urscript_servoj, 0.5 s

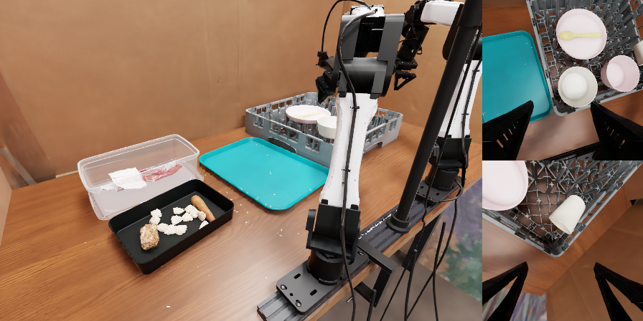R joints -38 104 110 -78 -1 -85, 320 -496 250, 26 -20 -95, 69 -64 32, 93. L joints -55 117 123 -70 -15 -43, 316 -120 249, 45 -20 -87, -19 -97 13, 83. Camera -173 564 475, 72 -49 -50, -57 -82 -1
servoj([-0.6695, 1.8166, 1.9120, -1.3604, -0.0207, -1.4783]) # right
rq_move(1) # right
servoj([-0.9632, 2.0424, 2.1417, -1.2148, -0.2632, -0.7558]) # left
rq_move(28) # left

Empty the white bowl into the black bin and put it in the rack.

rq_move(0) # right
servoj([-0.9647, 2.0265, 2.1440, -1.2111, -0.2797, -0.7576]) # left
rq_move(25) # left
